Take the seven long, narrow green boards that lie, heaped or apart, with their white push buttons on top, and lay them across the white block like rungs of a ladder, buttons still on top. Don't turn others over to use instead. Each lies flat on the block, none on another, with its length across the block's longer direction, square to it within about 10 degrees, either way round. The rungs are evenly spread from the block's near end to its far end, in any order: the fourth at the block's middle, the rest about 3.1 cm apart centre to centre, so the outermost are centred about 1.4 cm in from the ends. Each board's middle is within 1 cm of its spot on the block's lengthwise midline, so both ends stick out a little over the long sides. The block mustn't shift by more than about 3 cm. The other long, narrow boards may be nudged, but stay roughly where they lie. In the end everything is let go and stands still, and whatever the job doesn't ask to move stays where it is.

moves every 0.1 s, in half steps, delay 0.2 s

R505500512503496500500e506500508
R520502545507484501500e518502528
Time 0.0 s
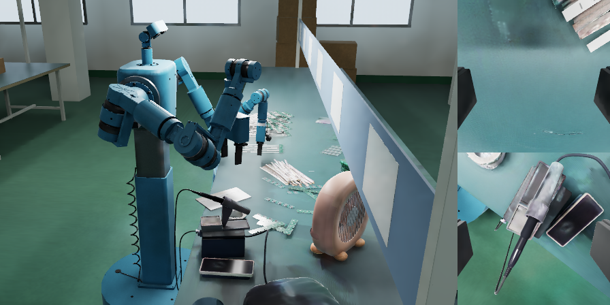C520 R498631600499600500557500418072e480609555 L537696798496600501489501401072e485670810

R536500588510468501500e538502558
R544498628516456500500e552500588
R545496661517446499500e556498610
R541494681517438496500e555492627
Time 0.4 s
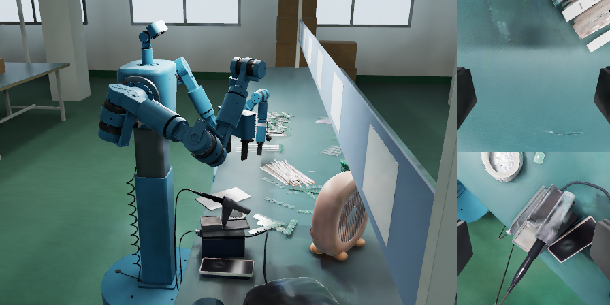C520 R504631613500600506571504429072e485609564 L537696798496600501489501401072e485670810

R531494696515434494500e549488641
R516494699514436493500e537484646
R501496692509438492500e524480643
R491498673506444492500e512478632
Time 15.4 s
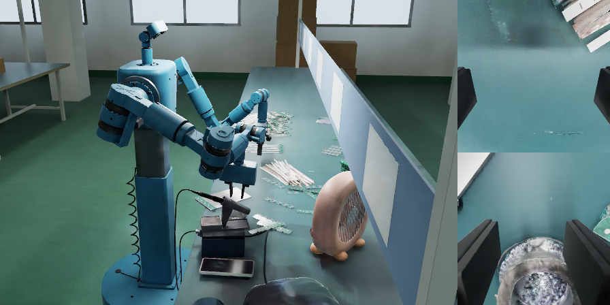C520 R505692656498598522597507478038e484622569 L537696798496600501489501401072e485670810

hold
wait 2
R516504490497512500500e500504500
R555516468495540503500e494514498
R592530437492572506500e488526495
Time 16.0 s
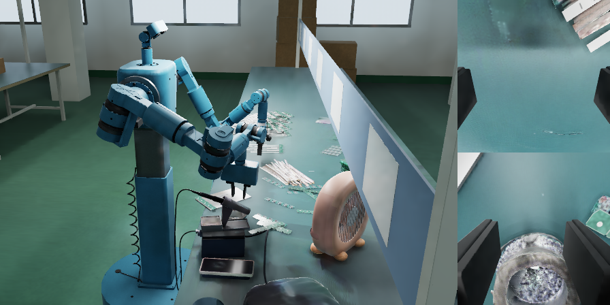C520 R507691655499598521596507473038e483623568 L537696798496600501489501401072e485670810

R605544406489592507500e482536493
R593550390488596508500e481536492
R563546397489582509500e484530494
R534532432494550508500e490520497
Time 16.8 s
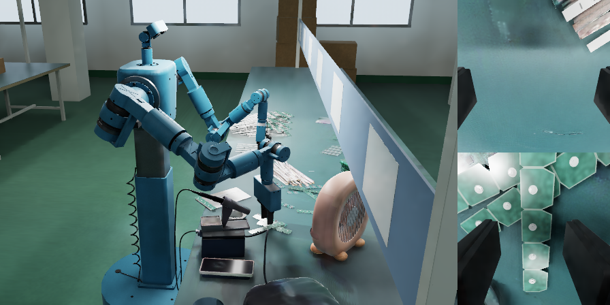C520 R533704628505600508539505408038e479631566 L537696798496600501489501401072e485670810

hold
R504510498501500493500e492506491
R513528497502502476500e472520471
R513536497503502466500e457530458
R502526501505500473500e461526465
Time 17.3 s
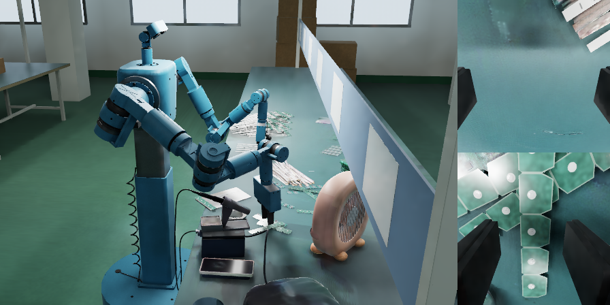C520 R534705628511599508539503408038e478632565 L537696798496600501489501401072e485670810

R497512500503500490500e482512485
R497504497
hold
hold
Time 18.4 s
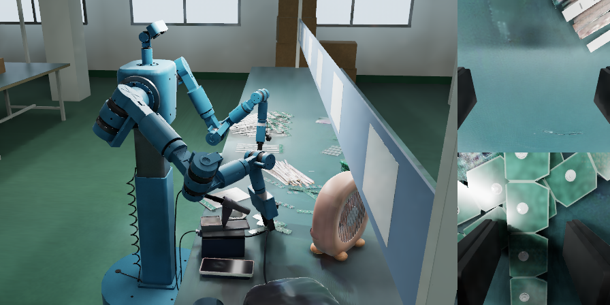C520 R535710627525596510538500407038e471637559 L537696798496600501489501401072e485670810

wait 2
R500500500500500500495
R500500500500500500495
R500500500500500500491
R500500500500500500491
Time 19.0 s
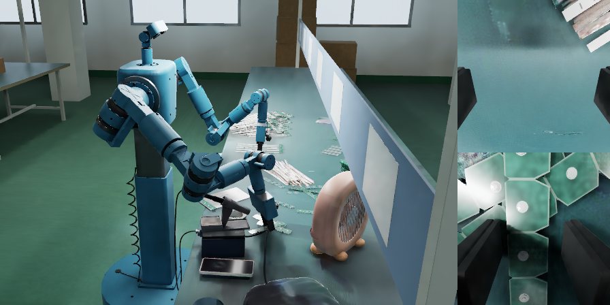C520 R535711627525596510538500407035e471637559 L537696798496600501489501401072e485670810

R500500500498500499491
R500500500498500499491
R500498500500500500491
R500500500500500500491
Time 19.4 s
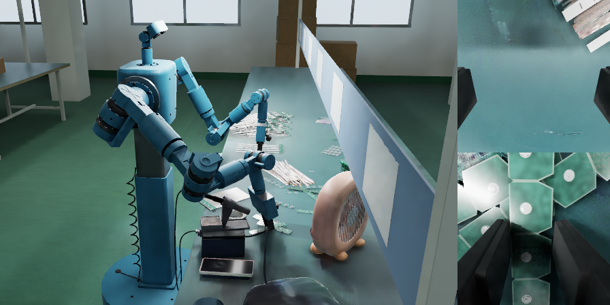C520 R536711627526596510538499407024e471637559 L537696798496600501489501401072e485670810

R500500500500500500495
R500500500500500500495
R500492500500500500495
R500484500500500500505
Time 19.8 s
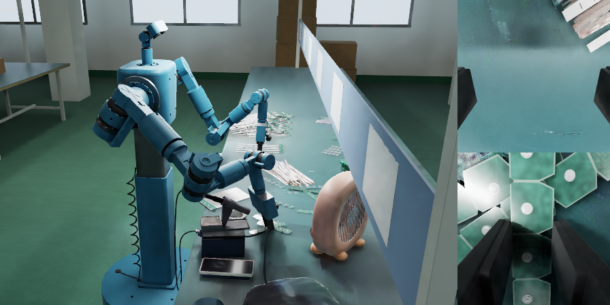C520 R536711627526596510538499407023e471637559 L537696798496600501489501401072e485670810

R500482500
R500480500
R500480500
R501480498
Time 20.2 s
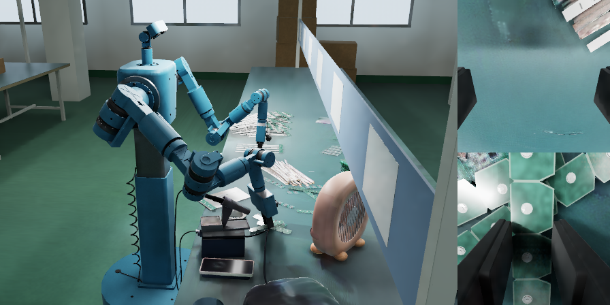C520 R535708628525596510538499408023e472636559 L537696798496600501489501401072e485670810

R503488500
hold
hold
hold
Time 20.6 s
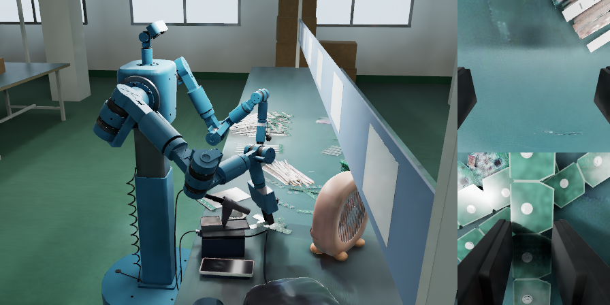C520 R535705628525596510538499408023e473633559 L537696798496600501489501401072e485670810

R494472523503486500500e510482501
R475408570504456498500e533438504
R454366592503436497500e546404507
R459392567501446496500e536418507
R484452526500476497500e514462502
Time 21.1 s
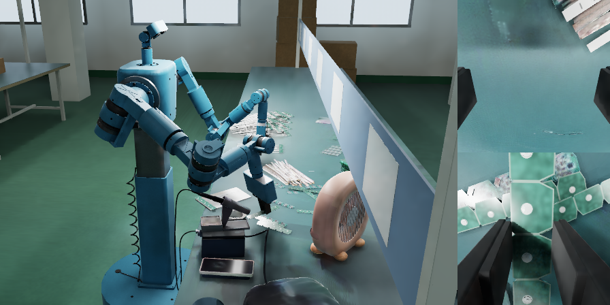C520 R531693637522596517557501418023e476627559 L537696798496600501489501401072e485670810

R497492503
hold
hold
hold
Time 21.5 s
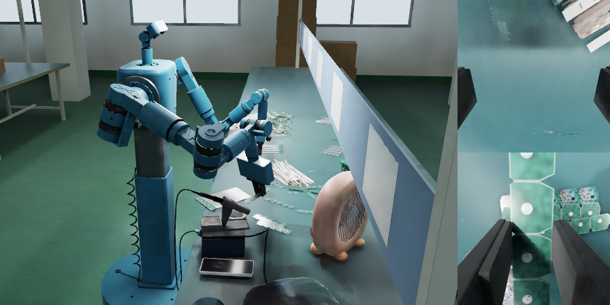C520 R527683643521596521570500429023e480618560 L537696798496600501489501401072e485670810

R493502515500494500500e505498507
R473510551500474500500e518494525
R446522593500450500500e531490547
R420532621498432499500e543482570
R398538631497420497500e547474587
R381542622495412496500e548468598
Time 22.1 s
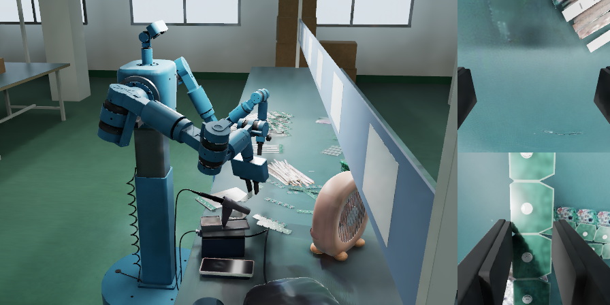C520 R518686657515596525587500450023e484616567 L537696798496600501489501401072e485670810

R374546603495410496500e544462603
R378548577493414496500e537458605
R394544549491422495500e529456600
R414540527494434495500e520460585
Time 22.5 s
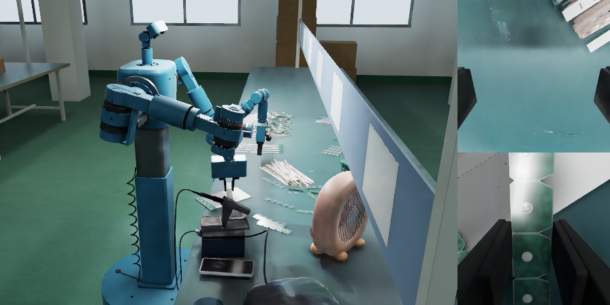C520 R493696681499596527599497514023e493610586 L537696798496600501489501401072e485670810

R437532513495452496500e511468564
R465518502494472498500e506482542
R489506501498488499500e501494517
hold
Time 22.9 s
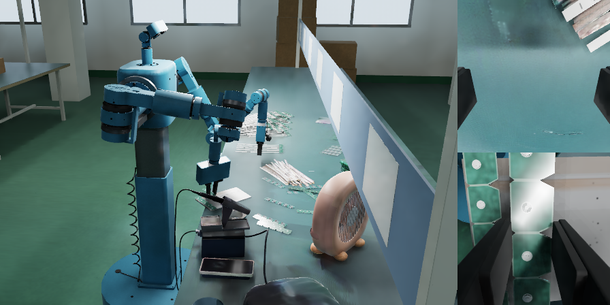C520 R477704686491597521584496554023e497602601 L537696798496600501489501401072e485670810

hold
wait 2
R501512498e500508503
R504534495e499522502
R505538494e497526500
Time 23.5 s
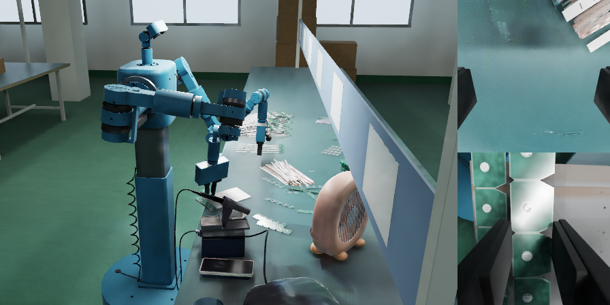C520 R476704686491598520582496557023e497602603 L537696798496600501489501401072e485670810

R501520498e499516502
R500504500
hold
hold
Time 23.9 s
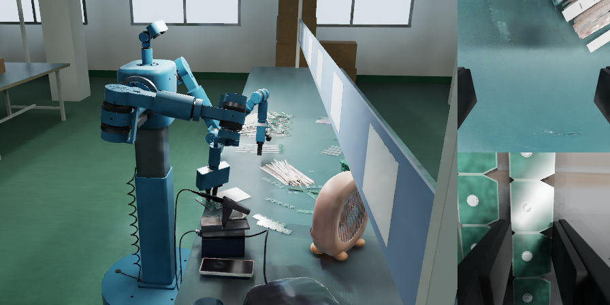C520 R477709686491598520582496557023e497605603 L537696798496600501489501401072e485670810

hold
R500500500500500500514
R500500500500500500511
hold
hold
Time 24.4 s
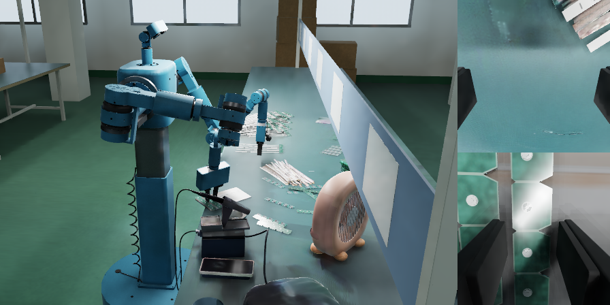C520 R477709686491598520582496557032e497605603 L537696798496600501489501401072e485670810

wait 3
R500492500
R500484500
R500480500498502499504
R500480500
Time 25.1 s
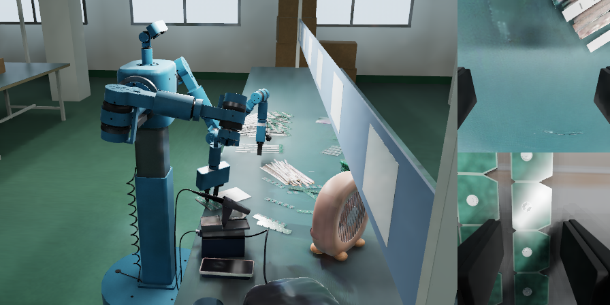C520 R477709686491598520582496557034e497605603 L537696798496600501489501401072e485670810

R500482500
R500482500
R502488501
hold
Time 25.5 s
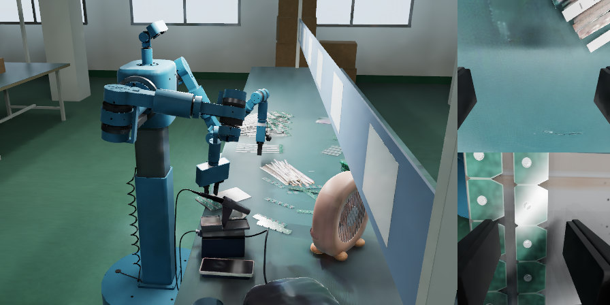C520 R477705686492598519582496557038e497602603 L537696798496600501489501401072e485670810

hold
hold
R506500500e500502497
R520500501501496498500e499506492
R541498501502494494500e497508487
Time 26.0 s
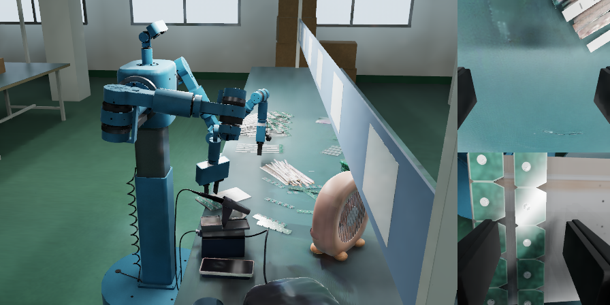C520 R477704686492598520582496557038e498601603 L537696798496600501489501401072e485670810

R561496499502494491500e497510482
R579496496502494488500e497514479
R591496488502492488500e495516475
R602496478500490487500e493518471
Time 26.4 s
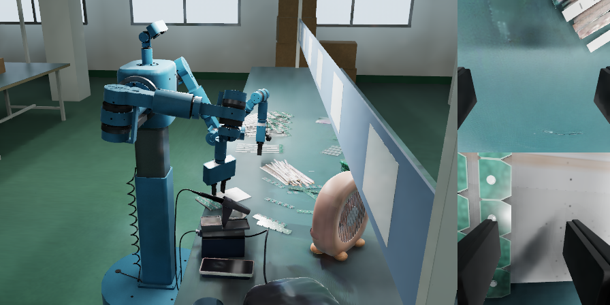C520 R487703686496598520579491561038e497602600 L537696798496600501489501401072e485670810

R612494466497492487500e492520469
R614496452495492488500e491520467
R615496437495490488500e491520464
R611498424495490491500e488520461
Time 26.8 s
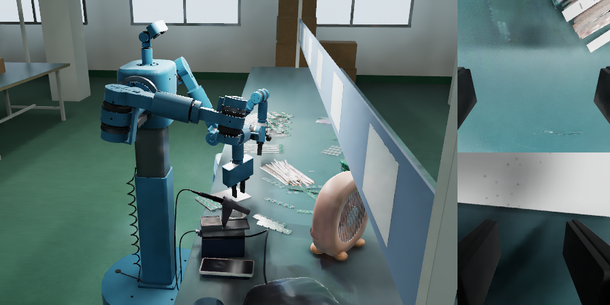C520 R510702680504598519572484567038e496606594 L537696798496600501489501401072e485670810

R603502412492492494500e487522463
R591504401491492495500e487522466
R580504395491492498500e487520466
R569506390492494501500e487518468
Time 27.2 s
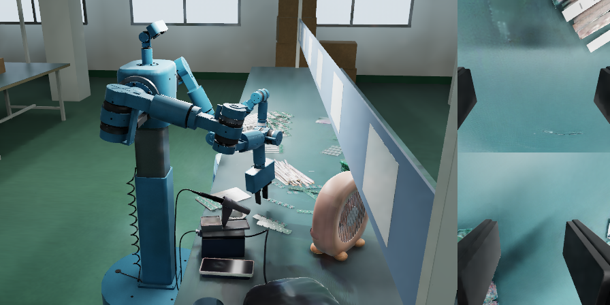C520 R533701663509599515565483574038e493610587 L537696798496600501489501401072e485670810

R554510392490494502500e488516471
R541510396492494504500e486514473
R529508407493494505500e488512474
R520508417496496505500e490510478
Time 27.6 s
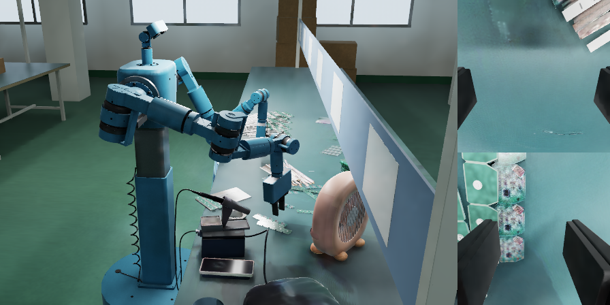C520 R546703640508599508559489580038e491614580 L537696798496600501489501401072e485670810

R514508433498496506500e491508482
R508506450e493506489
R503504474e496504492
R501502490e500502497
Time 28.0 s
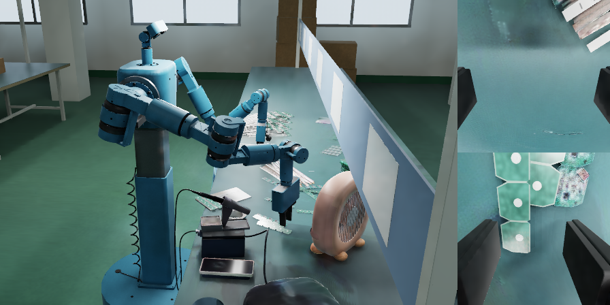C520 R550704624504600505556494582038e489616576 L537696798496600501489501401072e485670810

hold
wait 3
R500512497e499506502
R500536497500500497500e494518498
R498542496e493522496
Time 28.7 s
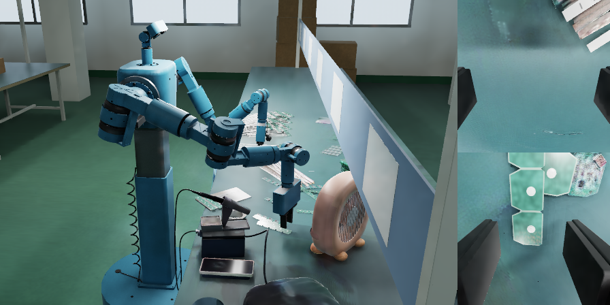C520 R551705622504600505557494582038e488617575 L537696798496600501489501401072e485670810

R497522497e494512498
R498504499
hold
hold
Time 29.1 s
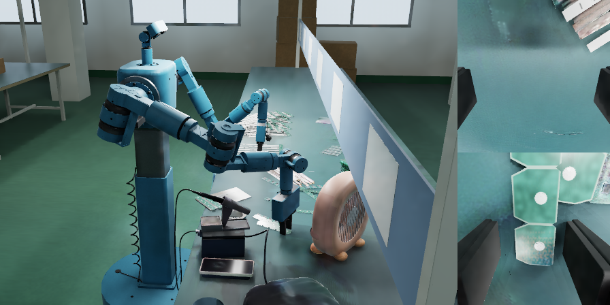C520 R550711621504600505557493582038e487620575 L537696798496600501489501401072e485670810

hold
R502502501e498502499
R500508500e498504499
R500508500e498504499
R500504500e498502499
hold
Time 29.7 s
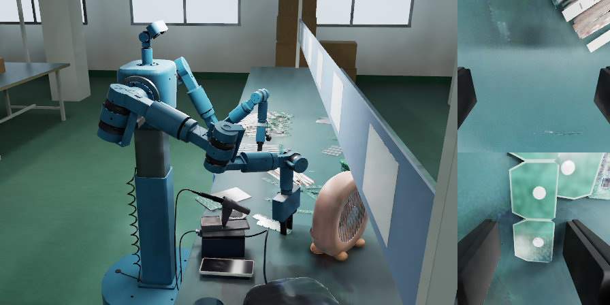C520 R551712621505600505557493582038e487620575 L537696798496600501489501401072e485670810

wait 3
Re498502496
R500502500e498502496
Re498502496
Re498500496
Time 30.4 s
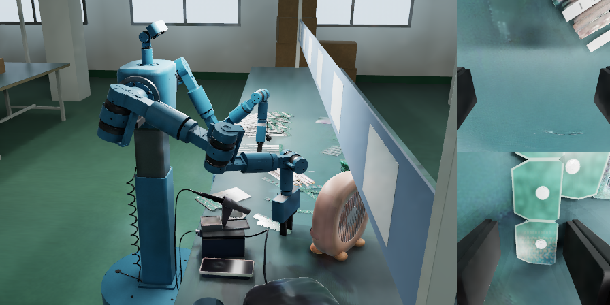C520 R551712621505600505557493582038e487620575 L537696798496600501489501401072e485670810

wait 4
R500502500501500498495
R500502500501500498495
R500500500500500500491
R500500500500500500491
R500500500500500500491
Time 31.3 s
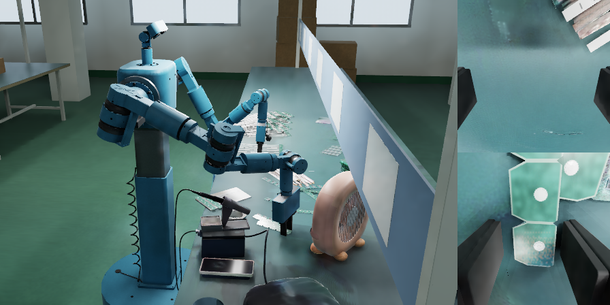C520 R551712621505600505556493582033e487621575 L537696798496600501489501401072e485670810

R500500500500500500491
R500500503500500500491
R500500500500500500491
R500500500500500500495
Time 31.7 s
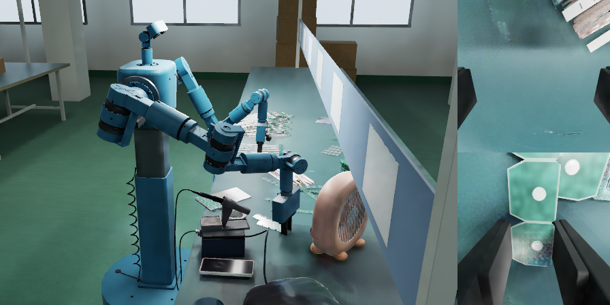C520 R551712621505600505557493582023e487621575 L537696798496600501489501401072e485670810

R500500500500500500495
R500492500500500500495
R500484500500500500505
R500482500
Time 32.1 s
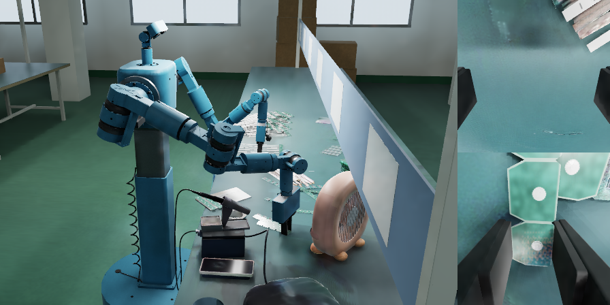C520 R551712621505600505556493582023e487621575 L537696798496600501489501401072e485670810

R501480498
R501480498
R500482500
R500490500
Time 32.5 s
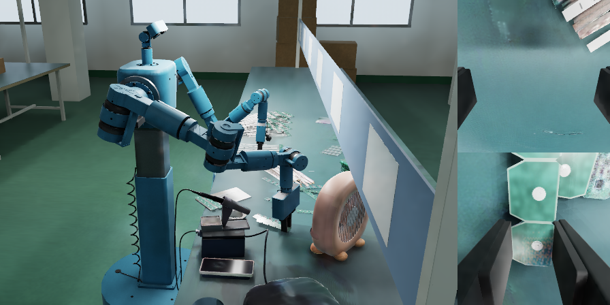C520 R550709621505600505556493582023e487619574 L537696798496600501489501401072e485670810

hold
hold
hold
R498500506e502500501
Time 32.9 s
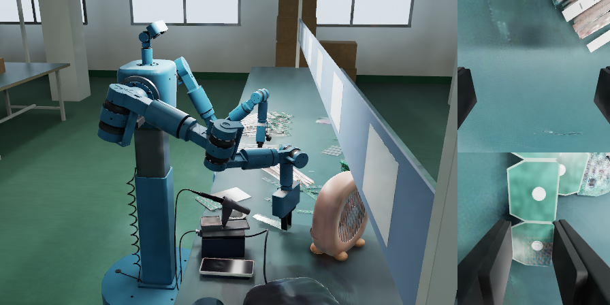C520 R550707621505600505556493582023e487618574 L537696798496600501489501401072e485670810

R496498520500502500500e505498507
R489494541500504500500e507496514
R481492560503504500500e510492522
R474492575503506500500e514490527
R465492585502508501500e516488537
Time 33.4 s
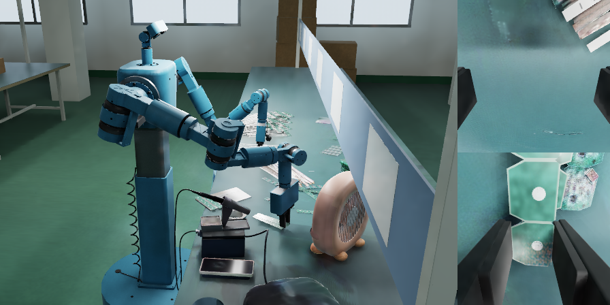C520 R549706627505600505559493581023e488617576 L537696798496600501489501401072e485670810

R456492596500508503500e519486542
R446492598499508502500e518484547
R436492598499508502500e517482545
R427492593499508504500e515480547
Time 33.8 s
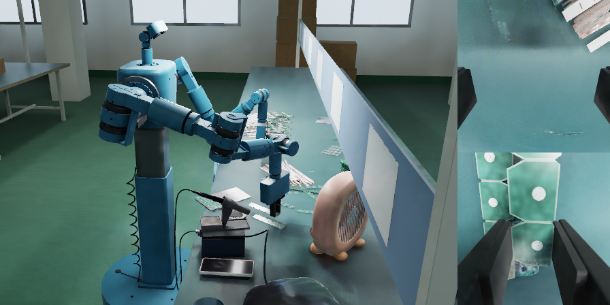C520 R540705645504600506565493576023e492614583 L537696798496600501489501401072e485670810

R421494585499510504500e516478550
R416496575497510503500e514476548
R413498563495510503500e513476550
R412500552495510503500e510478550
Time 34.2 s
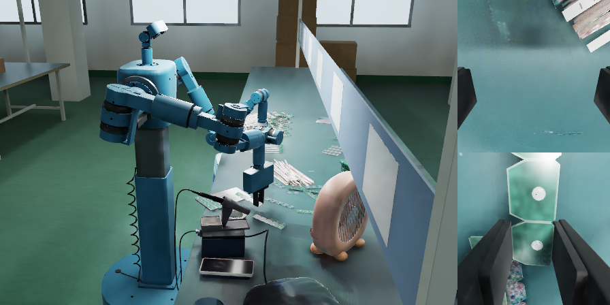C520 R524703664502600505572495570023e495610593 L537696798496600501489501401072e485670810

R416502541493508502500e509478549
R423502529492508504500e507480545
R431502520493508502500e505482541
R440504512494508500500e503482534
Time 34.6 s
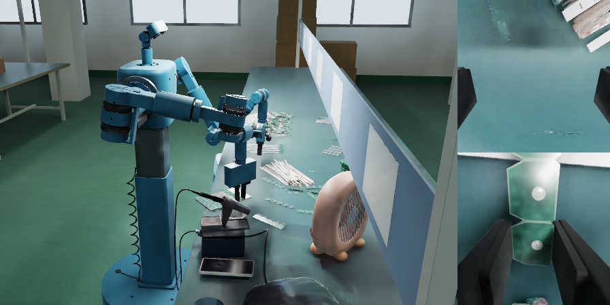C520 R506704674500600500578500563023e497606603 L537696798496600501489501401072e485670810

R451504506494506500500e502486528
R465502502494504500500e502490523
R479500503e501496514
R493500502e500498506
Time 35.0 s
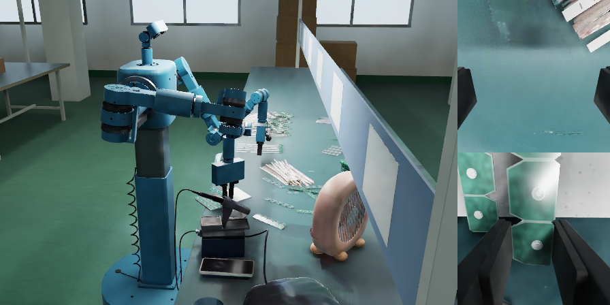C520 R494704676499600496581503558023e498602609 L537696798496600501489501401072e485670810

hold
hold
hold
hold
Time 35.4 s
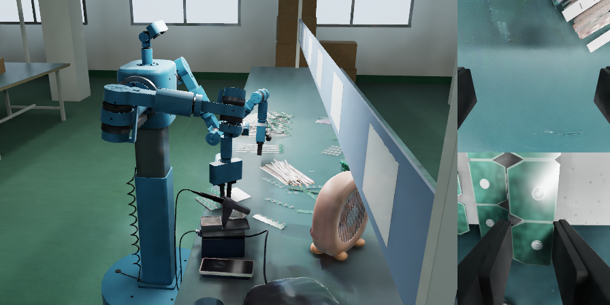C520 R493704676499600495581504558023e498602611 L537696798496600501489501401072e485670810

R499510502e499506507
R499532504497498497500e499520517
R499536504e498524522
R497518503e498512512
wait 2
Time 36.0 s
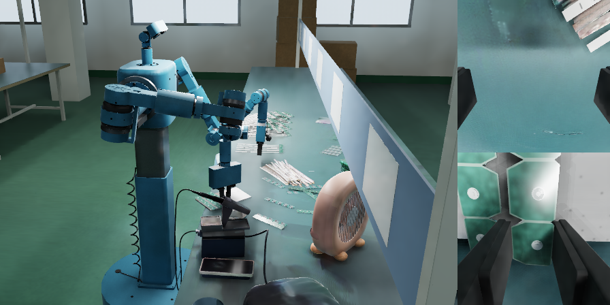C520 R492709677500600494581504559023e497605613 L537696798496600501489501401072e485670810

hold
hold
R500500500498500499514
R500500500498500499511
hold
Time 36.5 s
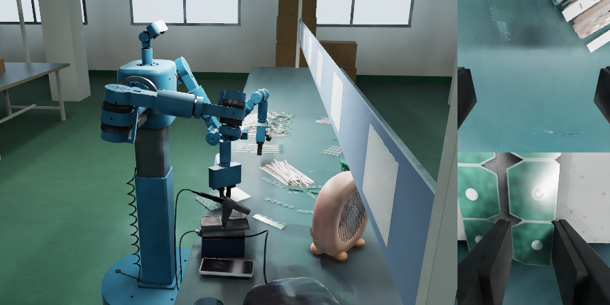C520 R492709677500600494581504559026e497605613 L537696798496600501489501401072e485670810

hold
hold
hold
R500492500
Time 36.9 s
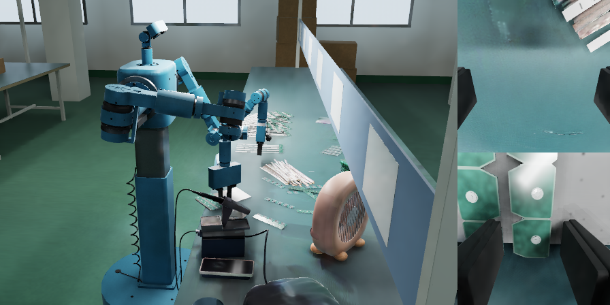C520 R492709677500600493581504559034e497605614 L537696798496600501489501401072e485670810

R500484500
R501482498500500500504
R500482500
R500480500
R500480500e499504492
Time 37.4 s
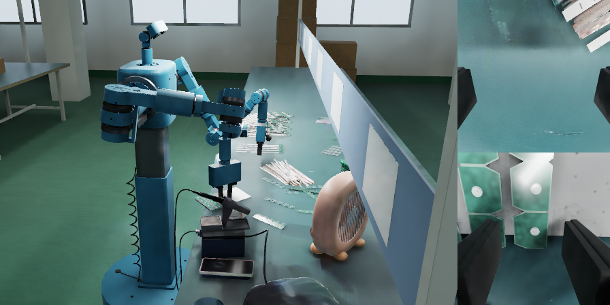C520 R492707677500600493581504559037e498603613 L537696798496600501489501401072e485670810

R500490500e499510492
hold
hold
hold
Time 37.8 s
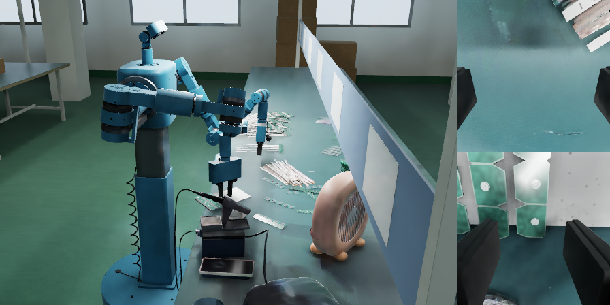C520 R492703677500600493581504559038e498603612 L537696798496600501489501401072e485670810

R504498501e500504497
R516498500504496501500e499510486
R530496499509494502500e497518469
R548494493510494501500e495528456
R561494483511492499500e493536447
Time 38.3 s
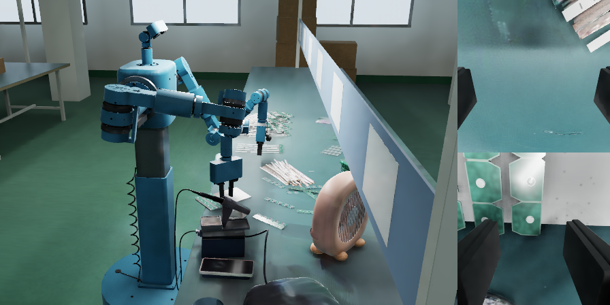C520 R495703677500600495579503561038e497604610 L537696798496600501489501401072e485670810

R571494471511490499500e489540438
R580496455510490498500e484542435
R584498440508492496500e480542431
R584502425507494495500e475540430
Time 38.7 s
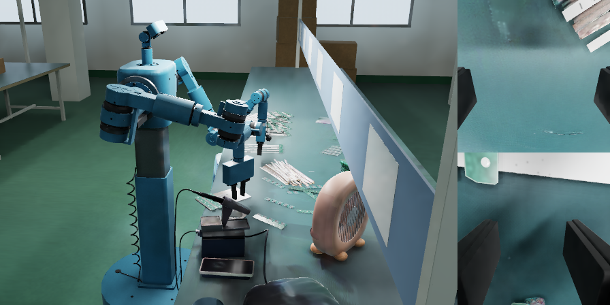C520 R508701673501600503574497567038e495611598 L537696798496600501489501401072e485670810

R579504412504494495500e474538431
R570504407501496496500e472534437
R559506408501498496500e474528444
R544506417500498497500e476522451
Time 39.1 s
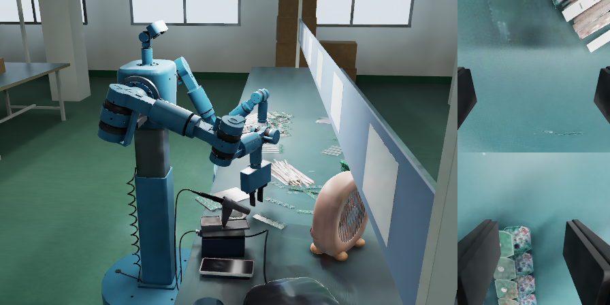C520 R526701657505600507569492572038e491619585 L537696798496600501489501401072e485670810

R533506433498498499500e481516466
R518504460e488508480
R506502484e495504491
hold
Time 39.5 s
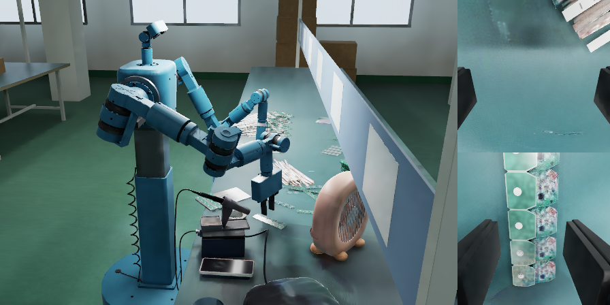C520 R535702642506600507567490573038e487624576 L537696798496600501489501401072e485670810

hold
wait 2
R500516500e497510500
R498548499e490526502
R496556499e489530501
